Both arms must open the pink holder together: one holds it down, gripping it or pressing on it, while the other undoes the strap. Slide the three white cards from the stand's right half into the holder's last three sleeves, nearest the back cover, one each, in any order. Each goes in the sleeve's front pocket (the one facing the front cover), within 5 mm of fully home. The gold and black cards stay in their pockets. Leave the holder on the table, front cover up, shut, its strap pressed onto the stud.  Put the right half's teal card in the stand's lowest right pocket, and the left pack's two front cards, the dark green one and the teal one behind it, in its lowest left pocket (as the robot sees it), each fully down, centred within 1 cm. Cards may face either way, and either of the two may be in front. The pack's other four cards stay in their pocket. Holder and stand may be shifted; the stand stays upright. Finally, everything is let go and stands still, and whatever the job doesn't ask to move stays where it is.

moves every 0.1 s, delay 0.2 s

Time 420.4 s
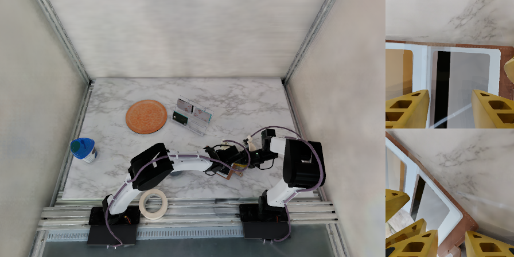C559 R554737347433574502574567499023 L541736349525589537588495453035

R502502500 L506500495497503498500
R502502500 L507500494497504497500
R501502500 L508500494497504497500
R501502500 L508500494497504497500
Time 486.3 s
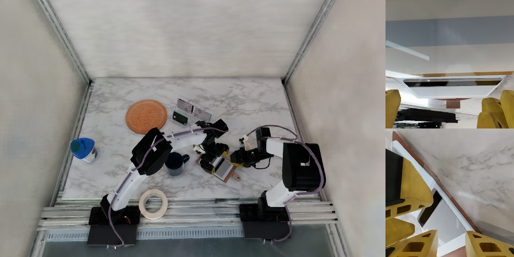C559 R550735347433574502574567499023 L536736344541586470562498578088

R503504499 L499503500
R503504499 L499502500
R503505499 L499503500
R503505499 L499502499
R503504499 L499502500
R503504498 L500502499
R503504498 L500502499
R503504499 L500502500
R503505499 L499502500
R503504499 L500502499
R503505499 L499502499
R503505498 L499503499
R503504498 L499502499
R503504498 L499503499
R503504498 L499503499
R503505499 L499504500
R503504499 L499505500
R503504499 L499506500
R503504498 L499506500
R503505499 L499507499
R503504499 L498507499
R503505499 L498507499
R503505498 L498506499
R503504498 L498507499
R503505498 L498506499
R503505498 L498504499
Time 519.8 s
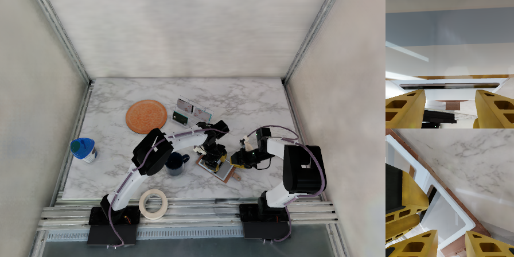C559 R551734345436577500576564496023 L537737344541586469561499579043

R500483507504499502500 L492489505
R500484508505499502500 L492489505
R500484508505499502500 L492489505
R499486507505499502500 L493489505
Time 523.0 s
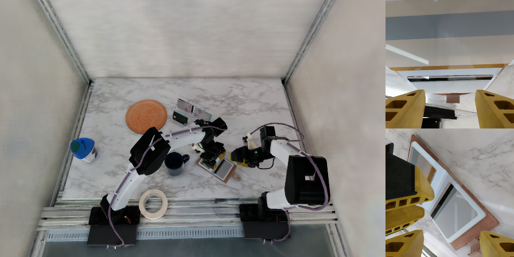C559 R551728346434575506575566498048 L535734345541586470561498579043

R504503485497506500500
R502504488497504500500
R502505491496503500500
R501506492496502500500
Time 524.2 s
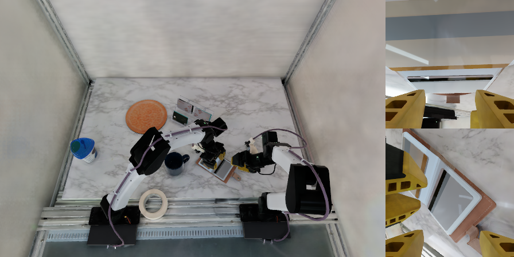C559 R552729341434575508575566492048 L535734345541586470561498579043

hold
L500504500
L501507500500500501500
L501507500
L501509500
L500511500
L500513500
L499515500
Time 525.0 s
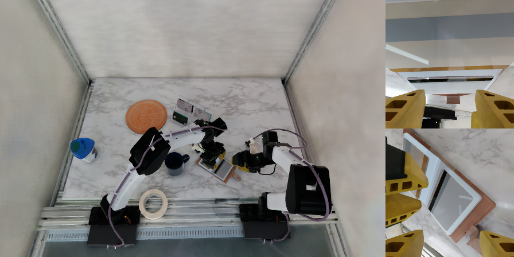C559 R552729341435575509575566492048 L535735345542586470561498579043

L499514500
L499513500
L499511500
L499511500
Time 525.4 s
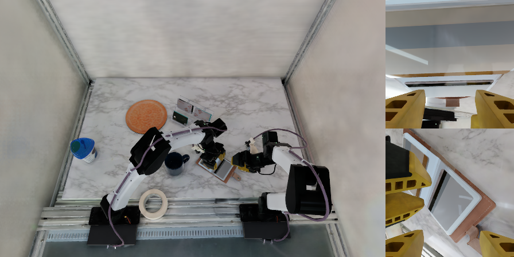C559 R552729341435575509575566492048 L535736345542586470561498579043

L498510500
L498510500
L498509500
L499505500
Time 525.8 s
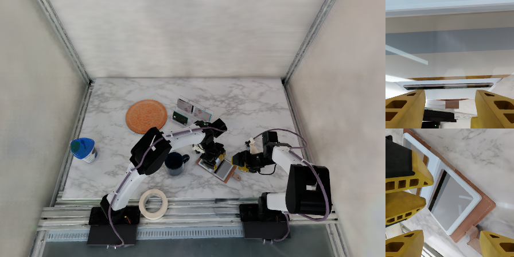C559 R552729341435575509575566492048 L535737345541586470561498579043

L499502500
hold
hold
R495503500499500500515
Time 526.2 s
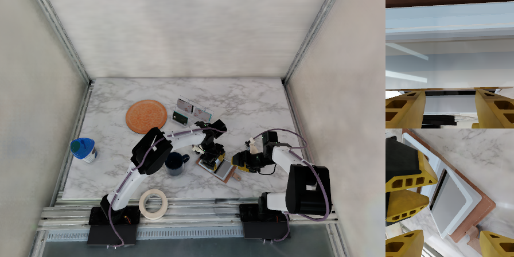C559 R552729341435575509575566492048 L535738345541586470561499579043

R490506500499500500515
R487508500500500500508
R485509503
R489506507
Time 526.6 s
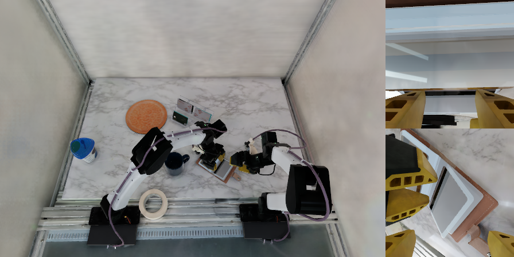C559 R551730339434575506574566490063 L535738345541586470561499579043

R493503510503501499500
R495502511503502499500
R494502511503501499500
R493502511
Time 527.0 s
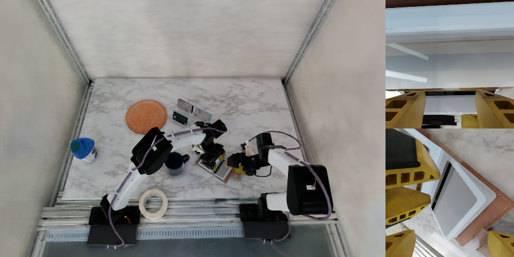C559 R548731339434575506574566490063 L535738345541586470561499579043

R492503511
R494503511
R494503511
R494504512
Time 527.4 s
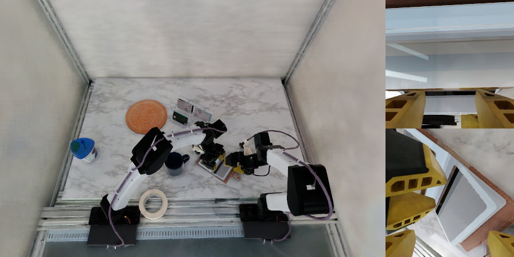C559 R546731340434574507574567490063 L535738345541586470561499579043

R495504511
R496503511
R498502511
R498502510
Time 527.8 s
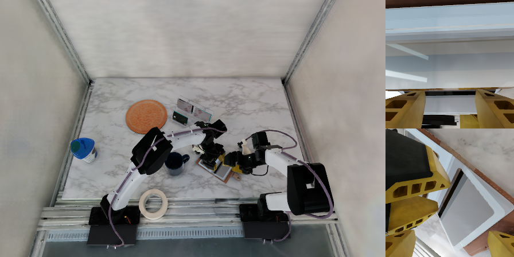C559 R544731341434575506574567489063 L535738345541586470561499579043

R499502510
R498502510
R499501509
R499499508
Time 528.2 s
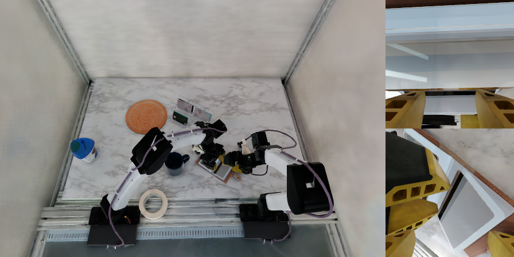C559 R544732342434575506574566489063 L535738345541586470561499579043

R500498507
R499497505
R499497504
R499498502
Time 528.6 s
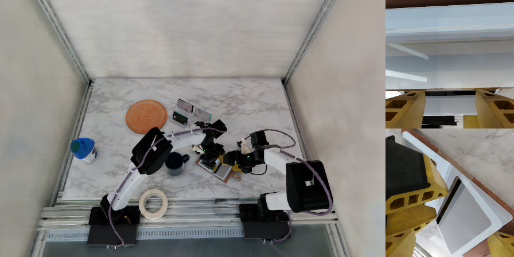C559 R544732343435576508575565490063 L535738345541586470561499579043

R499499501
R499499500
hold
hold
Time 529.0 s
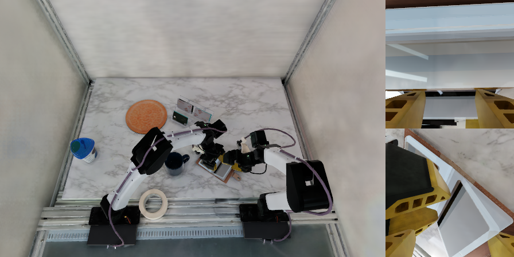C559 R544732344435576508575566490063 L535738345541586470561499579043

hold
R498498499
R497497498
R496496497 L500499500
R496495497 L500498500
R497495498 L497491502
R498495498 L495485504
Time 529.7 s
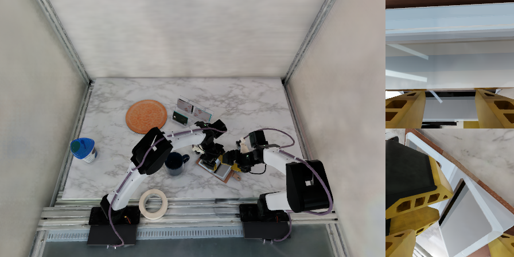C559 R543732343435575507575566491063 L535738345541586470561499579043

R499496499 L492480506
R499496498 L490477507
R499497498 L488475508
R499497499 L488473509
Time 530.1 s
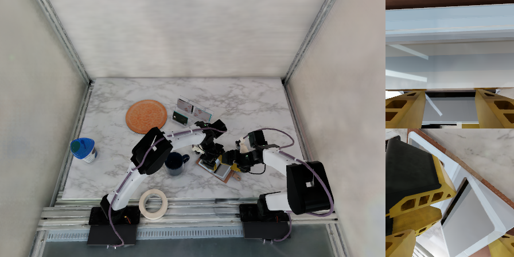C559 R543731343435576508575565490063 L535738345541586470561499579043

R500498498 L490470509
R500499498 L491469508
R500500498 L493469507502502498500
R500500497 L494468507503502498500
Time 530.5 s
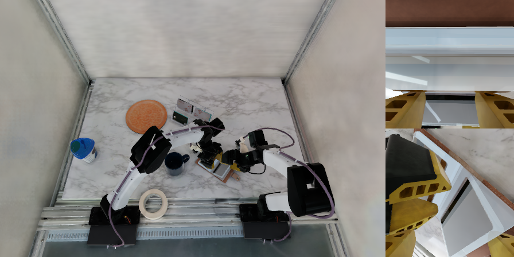C559 R542730343435575509575566491063 L532738347539586468561502580043

R499500497 L495467507503501498500
R499499498 L496468507503501497500
R498498498 L498468507503501497500
R499498498 L498469506503501497500
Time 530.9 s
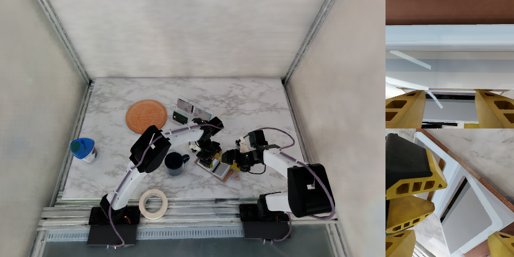C559 R542730343435575509575566491063 L531738347538587468561503579043

R499499498 L498469506503501497500
L499469506503501496500
L499469506503501496500
L500471506503500496500
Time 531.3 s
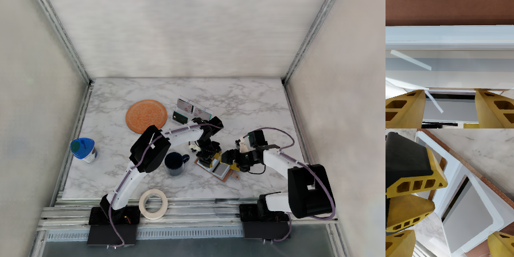C559 R542729343435575509575566491063 L530737347537587467561503579043

L502474504503500496500
L504483502502501497500
L503494499
L501503498
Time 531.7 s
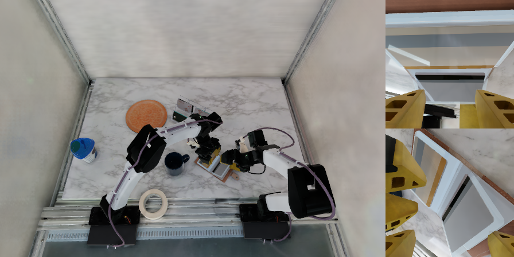C559 R542729343435575509575566491063 L530729349540587470561499579043

L500506497
L500506497
L500505497
L500505498
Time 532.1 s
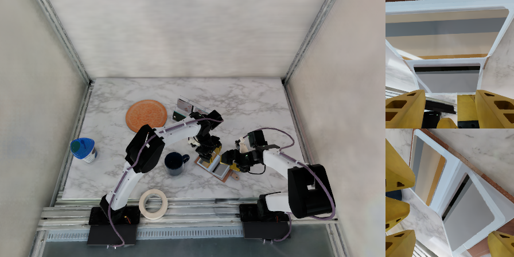C559 R542729343435575509575566491063 L530729349540587471561498579043

L500505498
L500505498
L500505498
L499505499
L499505499
L499505499
L500505499
L500505499
L500504499
L500504499
L500504499
L500504499
L500504499
L500502500
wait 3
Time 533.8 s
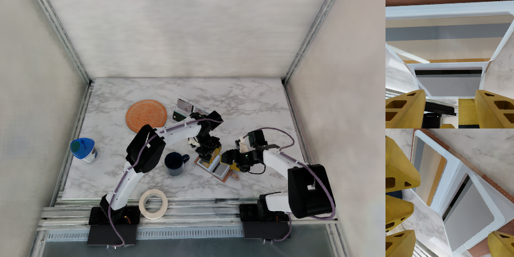C559 R542729343435575509575566491063 L530730349540587470561499579043

R498497502500501500500 L495494504501500499540
R496494503 L490489508501500500540
R494492504500503500500 L487484514505505500531
R493492505500505500500 L485478520509509501511
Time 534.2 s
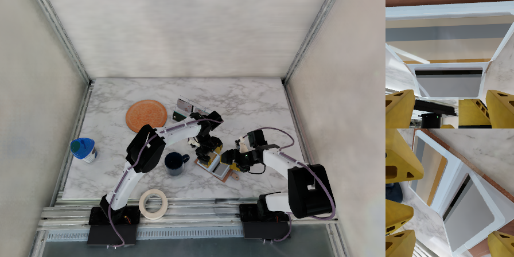C559 R541729343434575508575566491063 L530730349540587470562499579082

R492495506499507499500 L487474524514514502506
R492497509500509499500 L490473527518518503500
R491501513501511499500 L488480526520520505500
R490503516503513499500 L485487525520521508500
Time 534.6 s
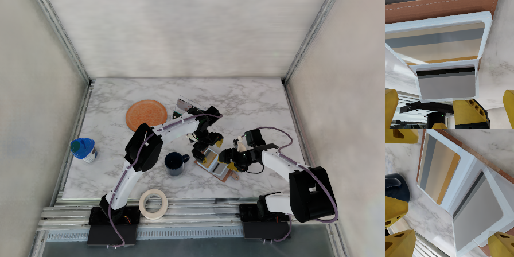C559 R538727342434575508574566486063 L528724355538589474570491571092

R489509514503514499500 L482491525521521509500
R490514511503516499500 L483490527522521508500
R492517508502517499500 L483488529522521508500
R492515509503517499500 L485487531523522507500
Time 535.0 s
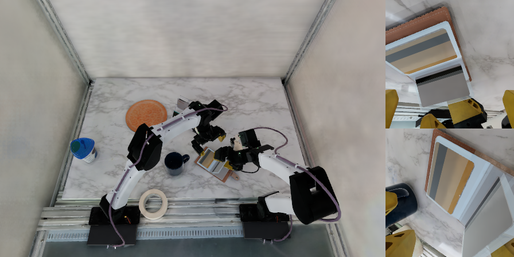C559 R533727344436575514573566480063 L526721361531593482583483553092

R492509512504516500500 L486486534524522507500
R492506513504515500500 L485488534524522507500
R493504514504512500500 L486487536524521507500
R493504513503510500500 L488485537525521506500
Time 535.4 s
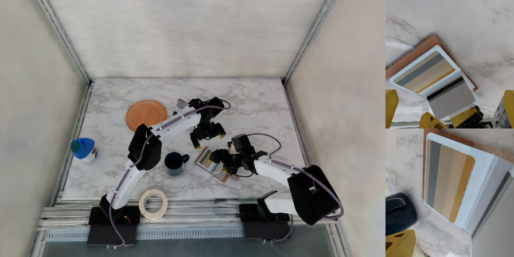C559 R529730344438576521570565472063 L524719367525597494593478531092

R494505512503508499500 L490483540526521505500
R494506512502506499500 L492480541527521504500
R494504514503505499500 L493479543528521503500
R493502517504504499500 L493478543528521502500
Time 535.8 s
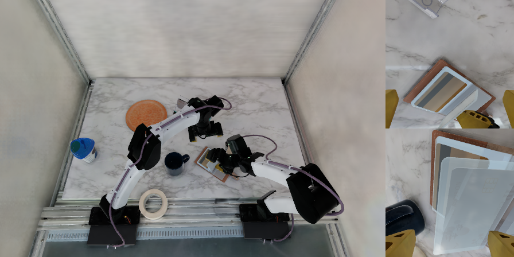C559 R526730345439576523569565468063 L521719373519598504598481507092

R493500518505504500500 L493474543529521502500
R494499517505503500500 L495466544530522500500
R497500515505503500500 L497458546532522499500
R498500513505502499500 L498453547532522497500
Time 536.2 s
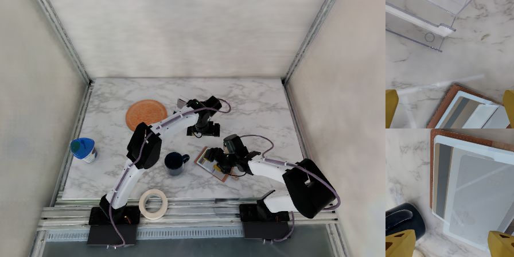C559 R524731347439576523568565466063 L519724380515598514598487482092

R502497511505501499500 L498453547531520497500
R504492510504500499500 L498455547530518497500
R515487505504496499500 L498457546527514497500
R524482499504491499500 L499457545524510497500
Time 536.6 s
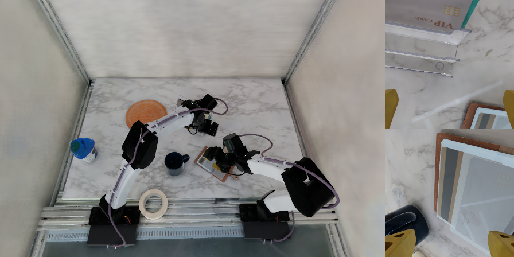C559 R523730348439576524568565467063 L517722388520594527591493459092

R535483491504486499500 L500456540520506496500
R536489483503481499500 L500458534517503496500
R534496477501479498500 L502459530516502496500
R522500478500481499500 L504459527515500495500
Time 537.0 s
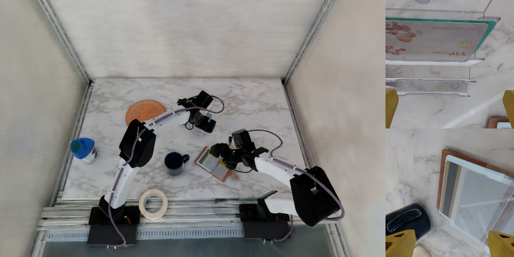C559 R531725349438575524569566471063 L516721394522592532587497450092

R517503479501482500500 L505460525514499495500
R515504482502484501500 L504461524513498495500
R516504486502487501500 L504462523513498495500
R514505487502488501500 L503463522512498495500
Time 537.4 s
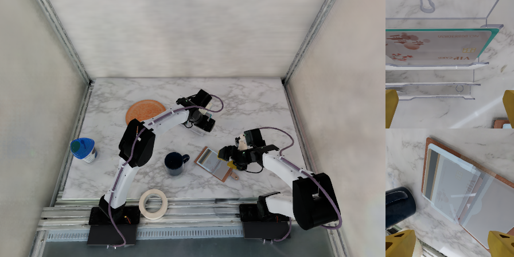C559 R540725344437576514574565481063 L516720395523591534585498448092

R511505488501490501500 L503465522512498495500
R509505490500491501500 L503467520511498495500
R507504491500492501500 L502473514509498496500
R507504493500493501500 L501479507506499497500
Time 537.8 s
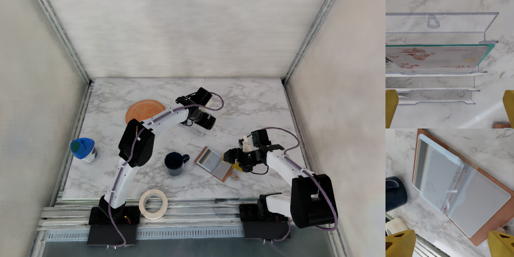C559 R545726342436576511575565488063 L516717399524589539586499448092

R507504492500493501500 L501484503504500498500
R507504493499494501500 L501490501
R504503494499495501500 L501498499
R502503495499496502500 L500503498
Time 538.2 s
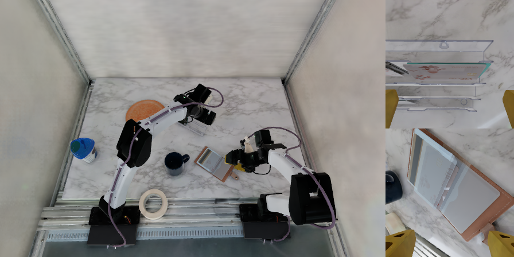C559 R547726341436576509576565492063 L517711401526586545586500449092

R500502495499497502500 L500503498
R500502496499498502500 L500503498
R500502496 L500503498
R500502497 L500503498
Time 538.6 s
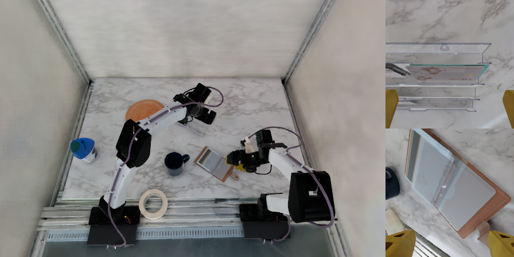C559 R547726341436576508576565493063 L517711401526586545586500449092

R500502497 L500503498
R500502497 L500503498
R500501498 L500503498
L500503498
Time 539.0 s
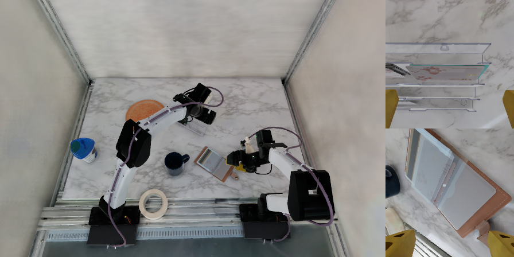C559 R547727340435576506575566494063 L517711402526586545586500449092

R500501498 L500503499
L500503499
L500503499
L500503499
L500503499
L500503499
L500503499
L500503499
L500503499
L500503499
L500503499
L500503499
L500502499
L500502499
L500502499
L500502499
L500502499
L500502499
L500502499
R496501502500503500500 L500502499
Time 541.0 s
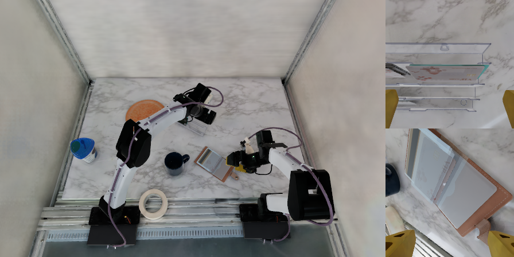C559 R547727340434575506575566494063 L517711402526586545586500449092

R492502504500505500500 L500502499
R483503509501512500500 L500502499
R474502517503518500500
R470502525505523499500
R470502533506528499500
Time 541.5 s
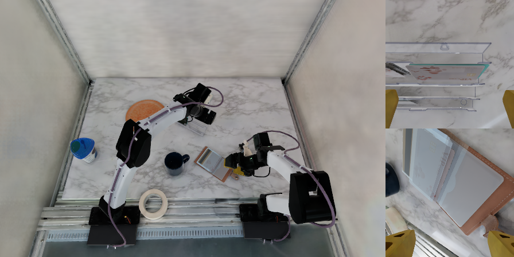C559 R543729336435575505574565486063 L516711401526586545586500449092

R476502537506527500500
R481502537507524501500
R488502534507519501500
R491502530507515500500
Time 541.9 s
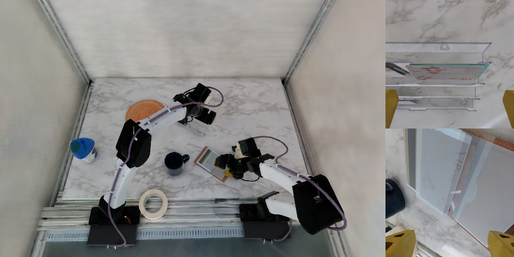C559 R534732339438577516572564472063 L516711401526586545586500449092

R494498526508510500500
R497498521507507500500
R497499519507505499500
R496499517506504499500
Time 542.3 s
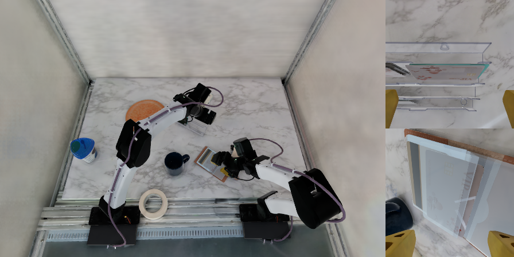C559 R532733343439576523568565466063 L516711401526586545586500449092

R495499517506503499500
R495499516506503498500
R495498516506503498500
R495497516505503498500
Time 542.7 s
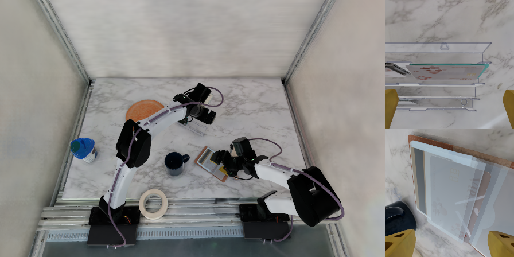C559 R531733344438575524567566466063 L516711401526586545586500449092

R495496516505503498500
R495494517505503498500
R494494517505502498500
R494493518505502498500
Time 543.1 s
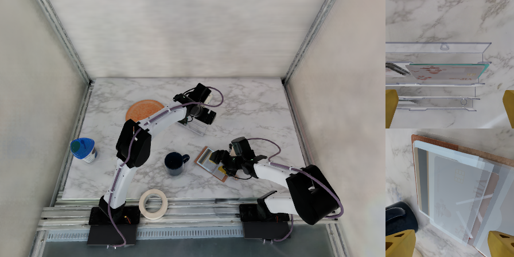C559 R530733344438575524567566466063 L516711401526586545586500449092

R493493519505502498500
R493493519505503498500
R492493519506503498500
R492494519506503498500
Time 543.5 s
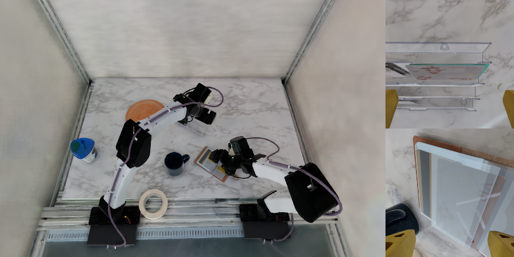C559 R529733345439575524567566465063 L516711401526586545586500449092

R492494520506502499500
R492494520506502499500
R492495520506502499500
R491495520507502499500
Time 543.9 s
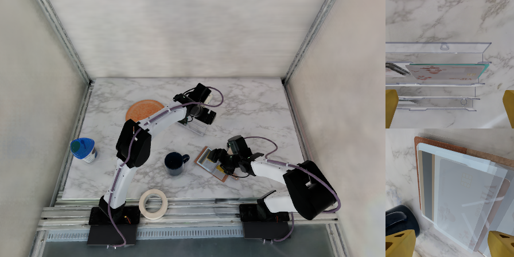C559 R528733346440576523568565465063 L516711401526586545586500449092

R492495519507502499500
R494495518507503499500
R495495517506503499500
R496495517506503499500
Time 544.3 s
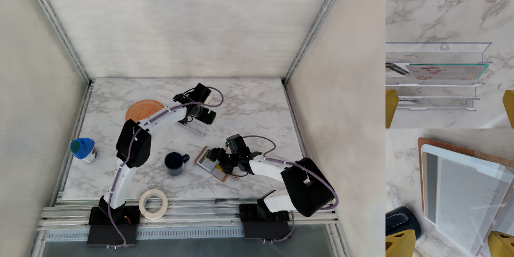C559 R526733347439576523568565465063 L516711401526586545586500449092

R496495517506502499500
R496495517506502499500
R496495515506502499500
R497494512505502500500
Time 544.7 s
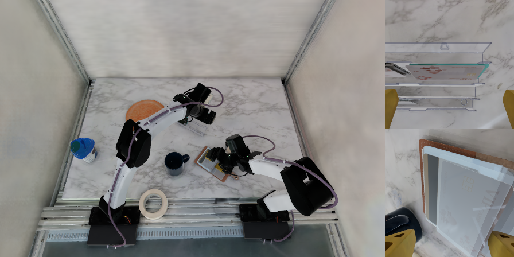C559 R526733348440576524568565465063 L516711401526586545586500449092

R498494508504501501500
R498494506503500501500
R498495504
R498496503
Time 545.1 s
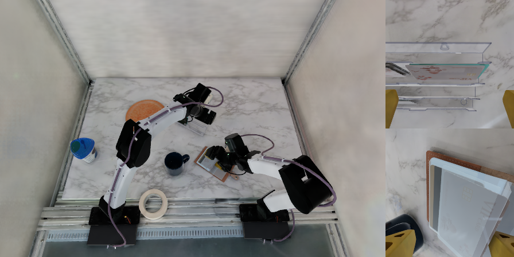C559 R526733350442576528568565466063 L516711401526586545586500449092

R498497502
R499498500
hold
hold
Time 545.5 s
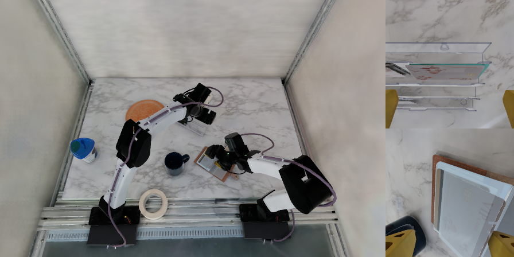C559 R525732351441576529568566467063 L516711401526586545586500449092

hold
R503498497
R506498494
R506494492
R507491491
R505492490
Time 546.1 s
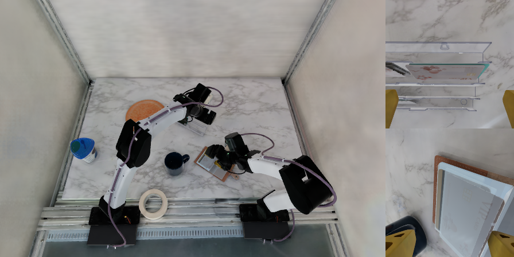C559 R526731352441575530568566467063 L516711401526586545586500449092

R503494491497499499500
R499498493496499499500
R496499497496499499500
R497501498497499500500
